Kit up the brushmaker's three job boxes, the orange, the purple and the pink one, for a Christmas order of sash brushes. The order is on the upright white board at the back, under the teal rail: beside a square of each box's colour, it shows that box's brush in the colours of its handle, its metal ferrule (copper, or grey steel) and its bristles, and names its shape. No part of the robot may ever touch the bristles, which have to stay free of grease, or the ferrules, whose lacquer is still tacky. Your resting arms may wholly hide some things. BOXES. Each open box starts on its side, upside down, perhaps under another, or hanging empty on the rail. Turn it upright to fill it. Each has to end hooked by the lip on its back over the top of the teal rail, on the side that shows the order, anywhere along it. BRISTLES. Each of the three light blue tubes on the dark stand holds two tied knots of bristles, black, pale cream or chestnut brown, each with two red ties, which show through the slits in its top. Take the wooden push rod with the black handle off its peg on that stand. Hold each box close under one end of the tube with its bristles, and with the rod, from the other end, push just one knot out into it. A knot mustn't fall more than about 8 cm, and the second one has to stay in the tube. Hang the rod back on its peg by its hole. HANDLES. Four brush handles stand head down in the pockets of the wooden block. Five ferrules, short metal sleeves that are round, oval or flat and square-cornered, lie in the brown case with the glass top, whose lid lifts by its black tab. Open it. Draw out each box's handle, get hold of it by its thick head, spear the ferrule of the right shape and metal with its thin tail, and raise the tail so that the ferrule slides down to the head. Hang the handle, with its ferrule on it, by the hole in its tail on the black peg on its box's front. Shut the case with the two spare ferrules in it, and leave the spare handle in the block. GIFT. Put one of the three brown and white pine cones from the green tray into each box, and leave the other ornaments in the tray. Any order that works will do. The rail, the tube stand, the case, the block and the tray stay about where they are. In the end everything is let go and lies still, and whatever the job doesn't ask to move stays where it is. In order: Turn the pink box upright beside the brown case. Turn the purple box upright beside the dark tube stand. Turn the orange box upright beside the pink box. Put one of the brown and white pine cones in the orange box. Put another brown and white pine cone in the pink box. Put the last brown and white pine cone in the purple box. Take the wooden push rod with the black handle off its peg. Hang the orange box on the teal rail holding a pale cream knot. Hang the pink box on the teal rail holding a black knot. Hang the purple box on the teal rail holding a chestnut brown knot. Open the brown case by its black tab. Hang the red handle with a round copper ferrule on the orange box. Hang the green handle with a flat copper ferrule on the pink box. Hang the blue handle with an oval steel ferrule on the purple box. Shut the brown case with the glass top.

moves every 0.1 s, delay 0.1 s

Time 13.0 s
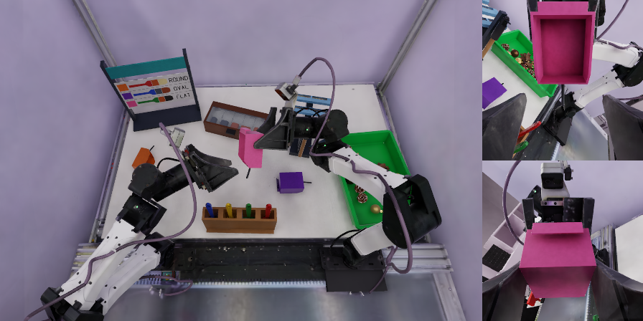C561 R502648346404476487474573564066 L492655334587488547525427437087

L508493507503500499500
L507488507505500498500
L505486506505500498500
L503487504505499498500
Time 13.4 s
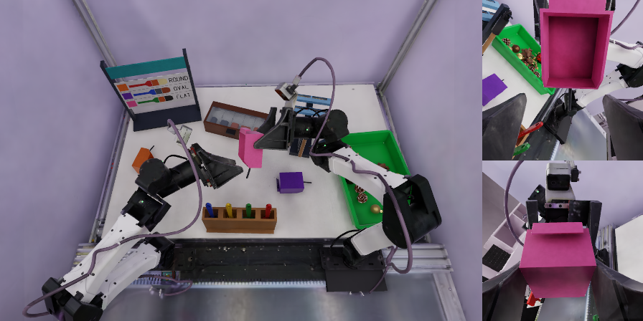C561 R502648346404476487474573564066 L494657336588491547525425439087

L501488501505499498500
L500489500506499498500
L500489500506499498500
L500489500506499498500
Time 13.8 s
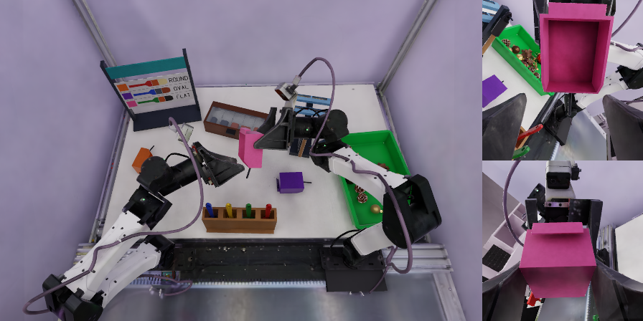C561 R502648346404477487474573563066 L495656337588491547525425439087

L500490500505500498500
L500492500504500498500
L500495500
hold
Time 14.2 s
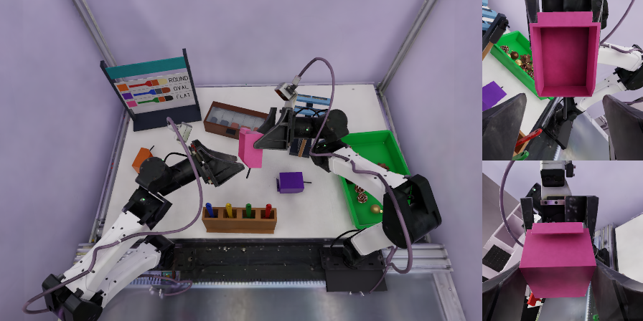C561 R502648346404477487474573563066 L495654337587487547524428435087

hold
L500502500
L500503500
L500503500
L500503500
L500503500
L500503500
L500503500
L500503500
L505502503
L511501506
L515500508
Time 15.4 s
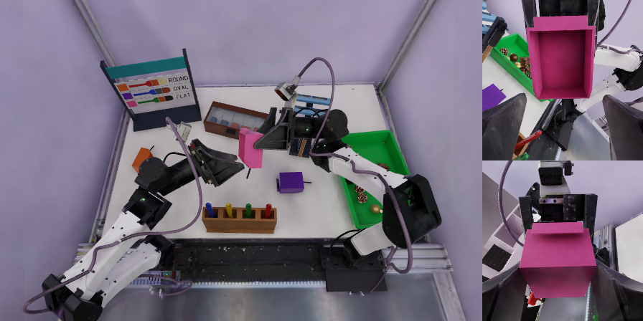C561 R502648346404477487474573563066 L495653337587487547524428435087

L516498509
L512492509
L506488506503498499500
L505489506503498499500
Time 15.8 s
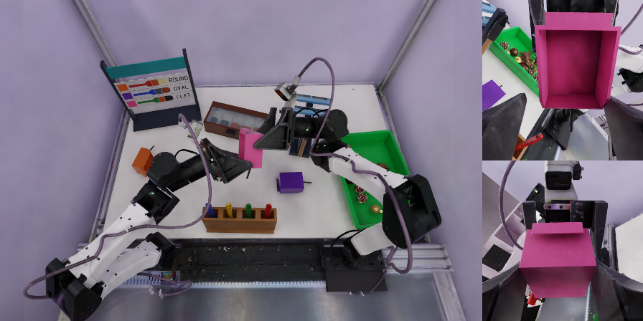C561 R502649346404477487474573563066 L500657340588491546525426438087

L506489505503498499500
L508492505
L509492505
L506491505
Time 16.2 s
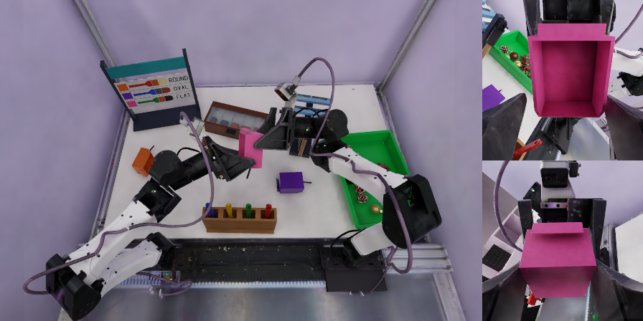C561 R502649346404477487474573563066 L502655341588490547525427437087

L504491504
L502491502
L500491501
L500491500
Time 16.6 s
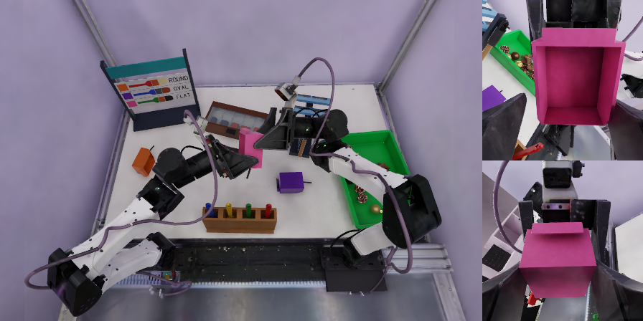C561 R502649346404477487474573563066 L503656342588491547526426437088

L501492500
L501492500
L501495500
L500498501
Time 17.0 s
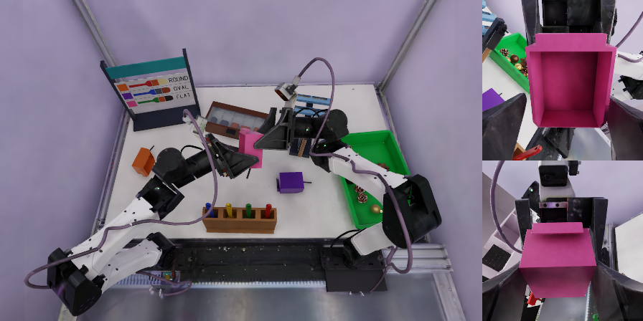C561 R502649346404477487474573563066 L503654342587489547526427436088

hold
hold
hold
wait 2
L500501500499501500460
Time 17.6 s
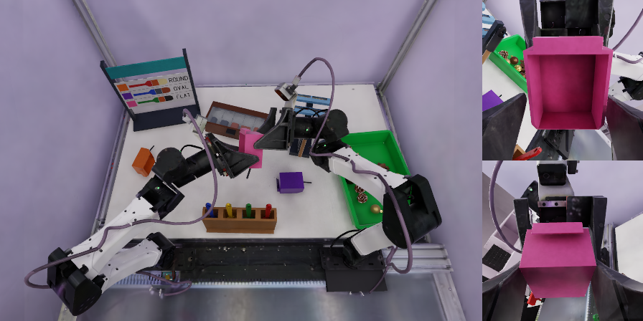C561 R502649346404477487474573563066 L504653342587489547525428436088

L500501500499501500460
L500501499499501500460
L500503501499500501460
L500503501499500501460
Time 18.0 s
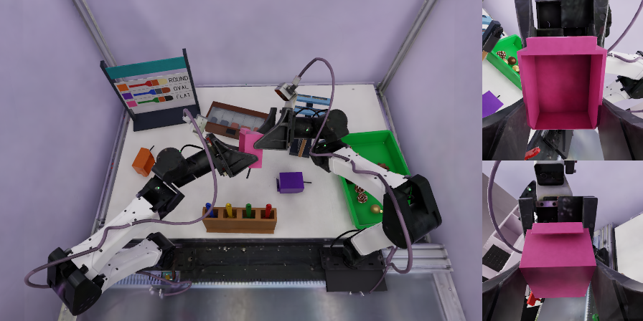C561 R502649346404477487474573563066 L504653341588488546524428435066

L500503501499500501460
L500503501
L500503501
L499503501
L499503501
L499503501
L500503500
L500503501
L500503501
L500503500
L500503500
L500503500
L500503500
L500503500
L500503500
L500503500
R500499499500500500519 L500503500
R500499499500500500519 L500503500
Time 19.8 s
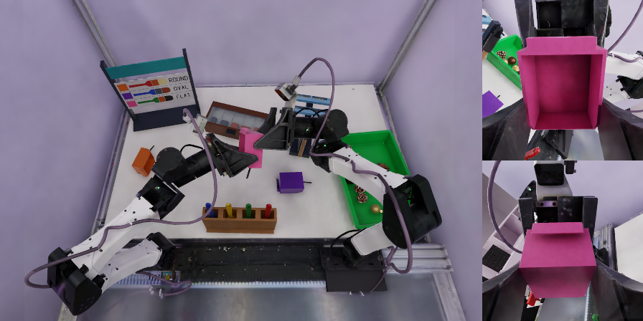C561 R503649346404477487474573563066 L504653342588488546524428435066

R500499499500500500518 L500503500
L500497499
L500496499
L500496499
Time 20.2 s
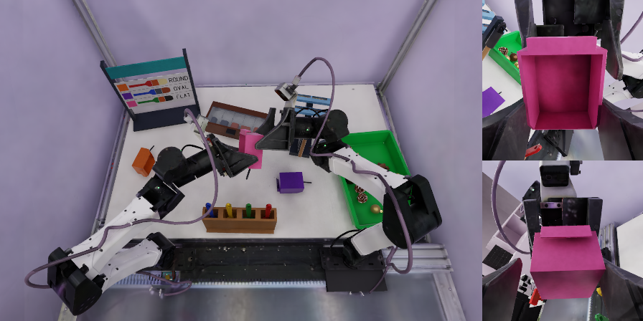C561 R503648346404477487474574562083 L504654342588490546525427437066

L500496499
L500496499
L500496499
R511503502 L500497499
R522506504 L500497499
R531509504 L500497499
R536511504 L500497500
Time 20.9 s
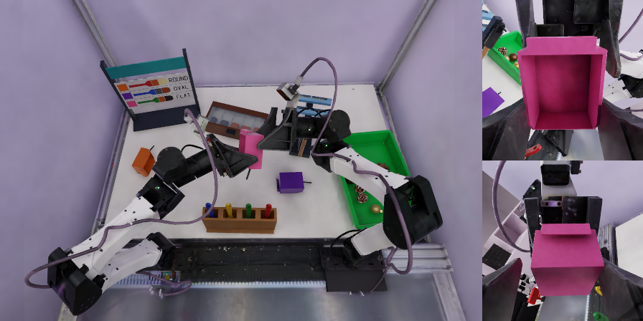C561 R505648346404477487474572564083 L504654342588490546525427436066

R525510500 L492509507501499505490
R514509497497497499500 L485521513502500510490
R505509497496497498500 L486521512501500510490
R502510500495498498500 L488531511500503514490
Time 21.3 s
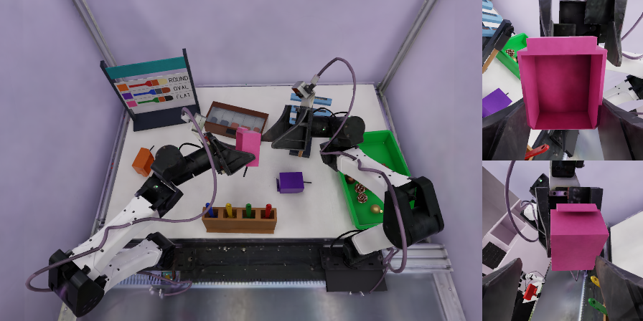C561 R513648347404476487473569567083 L501656345587492549530429436066

R501512502494499498500 L492538509500506518490
R500511503494499498500 L492539509500506518490
R500511504494500498500 L493541513500506520490
R500508505495500498500 L498538512501508520490
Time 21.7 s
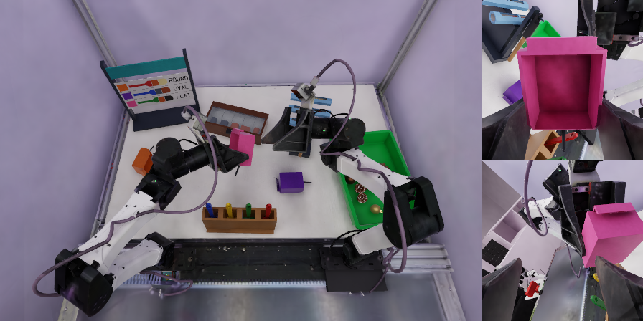C561 R513649346404476485473570566083 L497667350587506549540434437066

R500507505496501499500 L501528509502508517490
R500504504 L504529511503508518490
R500503503 L505530511503509519490
L506522510503508516490
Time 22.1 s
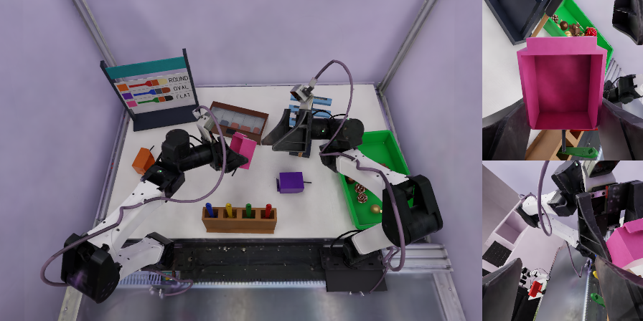C561 R513651346404477486473573563083 L497678355587523545549442435066

L507527511503509518490
L508530511503509519490
L507523510503508516490
L509528511502508517490
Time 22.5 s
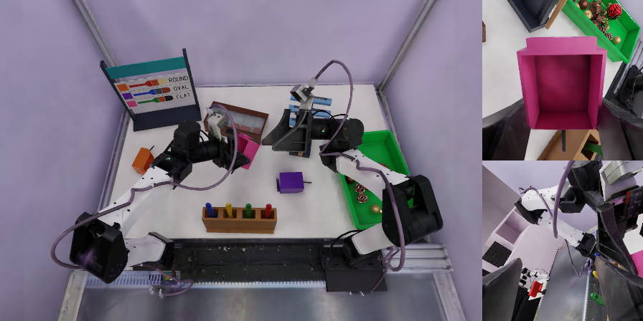C561 R513651347404477486474573563083 L498688360584537540554452431066

L509531511502508519490
L509523510503507516490
L510528512502507518490
L509530512502508519490
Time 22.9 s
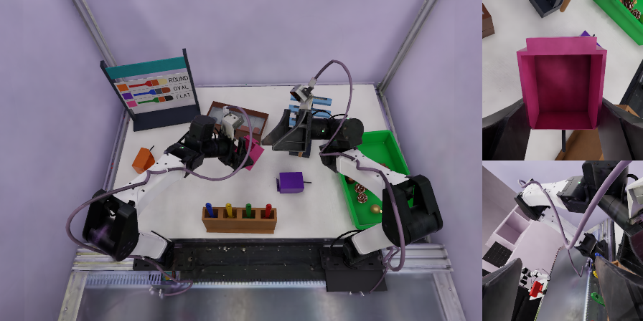C561 R513651347404477486474573563083 L501698364579551535557462428066

L508523512502507516490
L508528512502507518490
L507532511502508519490
L508523510502507516490
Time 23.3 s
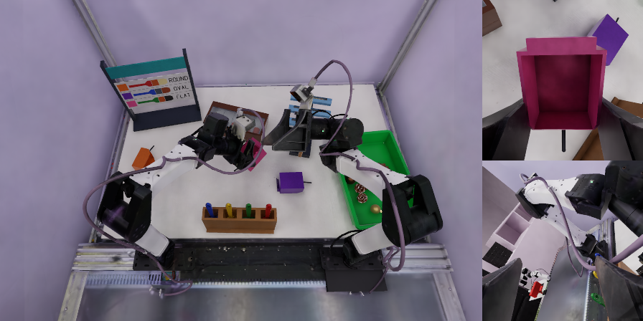C561 R513651347404477487474573563083 L503708368571563531559473424066

L508528510501507518490
L507532510501507520490
L506523509501506516490
L506529508500507518490
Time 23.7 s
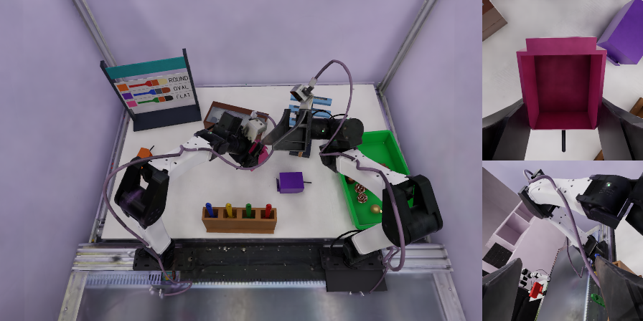C561 R513651347404477487474573563083 L506717373561574529557484420066

L503532506500508520490
L504523506500507516490
L502525502500506515490
L499523498499505513490
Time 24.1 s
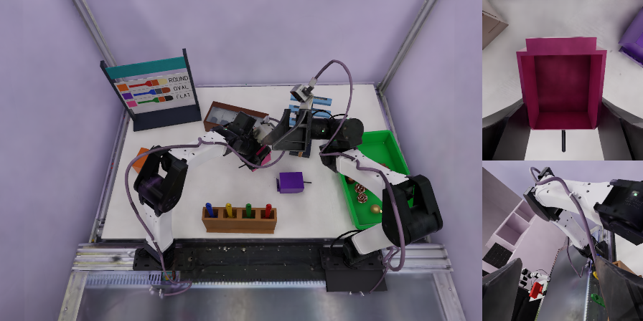C561 R513651347404477487474573563083 L508727377550583526554494416066

L500520500499504512490
L502514500499504508490
L501512497499503505490
L500509496499502503490
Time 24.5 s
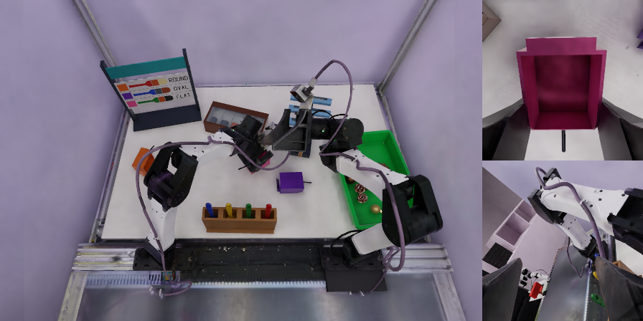C561 R513651347404477487474573563083 L508734377542587525552499414066

L501509496
L502512495
L502514495
L502516494
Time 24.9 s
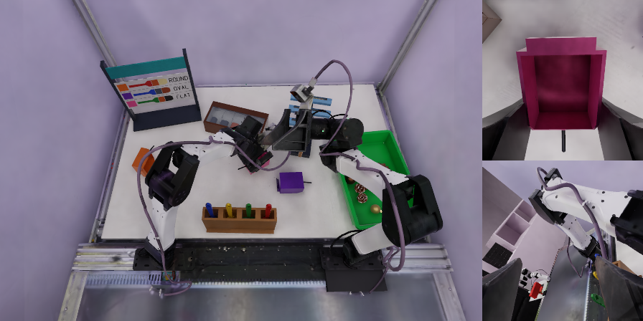C561 R513651347404477487474573563083 L507735378541588525551501414066

L501516493
L501514493
L502511493
L502508494
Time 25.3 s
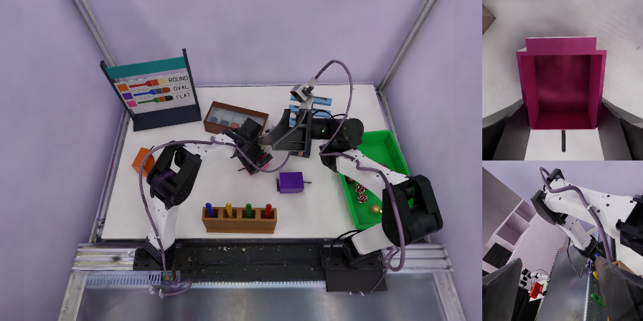C561 R513651347404477487474573563083 L507738378541588525551501414066

L502506494
L502506493
L501507493497501501490
L501507493497501501490
L501506493497501501490
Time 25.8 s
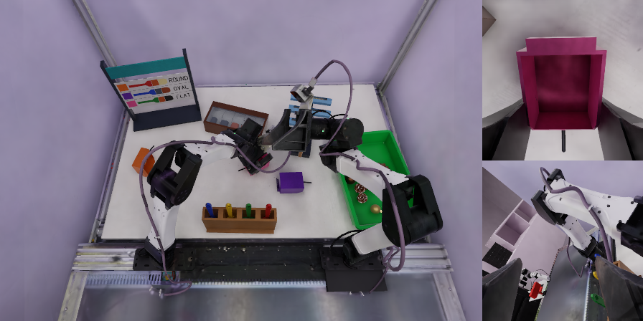C561 R513651347404477487474573563083 L508738378541588525551501414066

L501504494
L500502495
L500502496
L499502496
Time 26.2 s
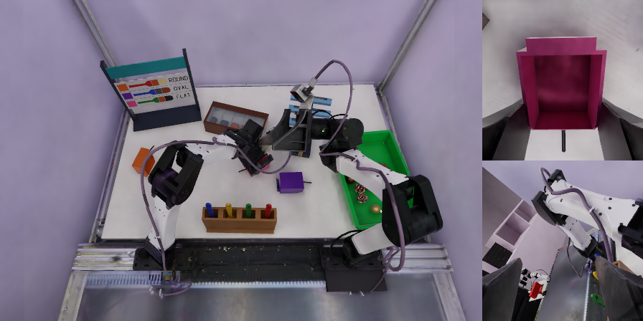C561 R513651347404477487474573563083 L508739377541588524550501414066

L499502497
L499502497
L499502497
L499502497
L499502497
L498501498
L498501498
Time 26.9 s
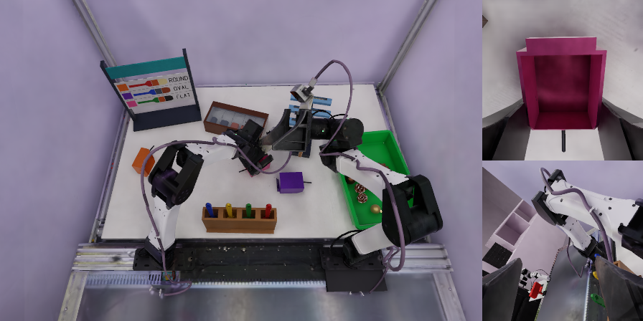C561 R513651347404477487474573563083 L508739377541588524550500413066

L498501498
L498501498
L498501499
L498501499
L498501499
L498501499
L498501499
L498501499
L498501499
R505503509503504497500 L499501500500500500522
R510506519506509494500 L499500500500500500522
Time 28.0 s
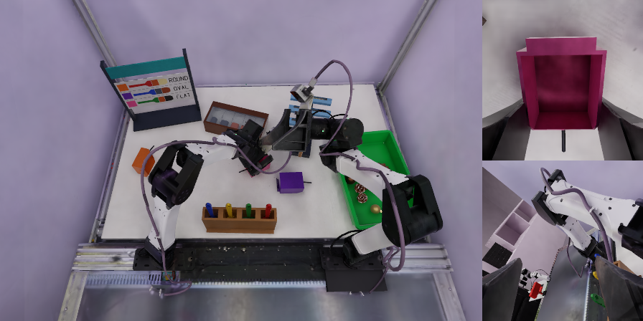C561 R513651347404477487474573563083 L508739377541588523550500413066

R515511530510515490500 L499500500500500500521
R517512535512517488500 L503496505503500498500
R517512537514518486500 L500479505504500497500
R516514540514519485500 L495465502504500497500
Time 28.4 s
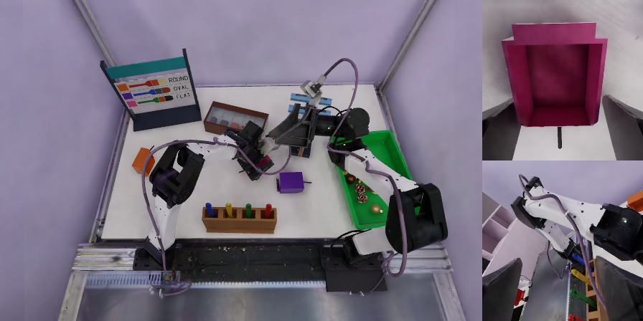C561 R518654356401485500489569571083 L506741374538590519550497413087

R510513529510514488500 L495466502504500497500
R510515528509514487500 L495454499505502495500
R511514528510514486500 L495449497506504493500
R515511533513516483500 L502454492507510490500
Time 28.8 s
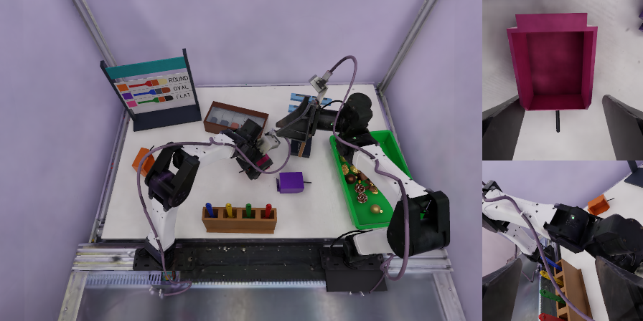C561 R521660366401496515509562578083 L505736373539590519550497413087

R518510536514517481500 L509461488507514487500
R518512536514517480500 L519472483507519485500
R518515536512517479500 L529480482508521484500
R518518536511516478500 L538482483509522481500
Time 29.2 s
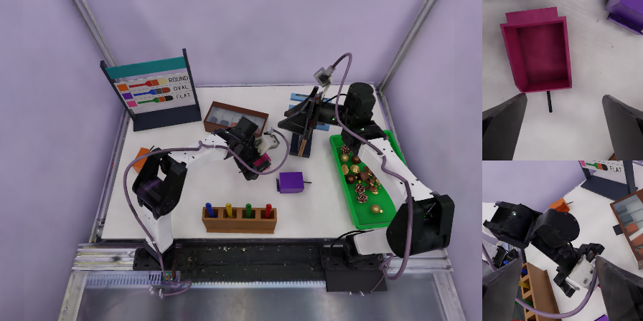C561 R526662376406508533533548581083 L506728368547587516540495408087

R518517537510516477500 L546481482511523479500
R518514536510515477500 L550482483511523477500
R517511533510514479500 L549483486511522477500
R512506525508510483500 L541482492510517480500
